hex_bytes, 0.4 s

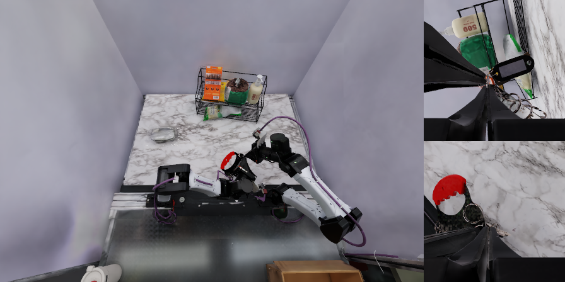R 186 767 352, -68 55 48, 68 23 69, 3. L 173 784 328, 53 19 82, -24 97 -7, 1. Camera 956, 1 87 49, 100 -1 0

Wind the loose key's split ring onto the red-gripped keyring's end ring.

8027F97FE8057E37FEFFF8028037FF8057F9806FFF
